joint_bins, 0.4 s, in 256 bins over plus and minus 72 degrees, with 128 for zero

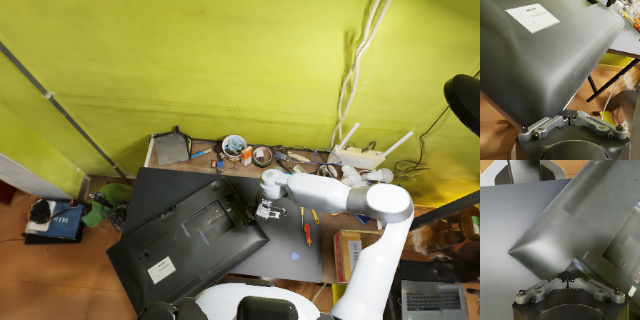R joints -148 -69 91 94 11 16 -58, 352 16 41, -26 21 -94, 20 97 16, 0. L joints 156 -70 -58 -108 -41 -14 49, -23 300 9, 58 -51 -63, -25 -85 45, 0. Camera 75 47 1252, 42 3 -91, 9 -100 1

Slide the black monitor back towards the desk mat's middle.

129 131 127 132 128 127 128 0 124 130 122 128 126 135 130 0
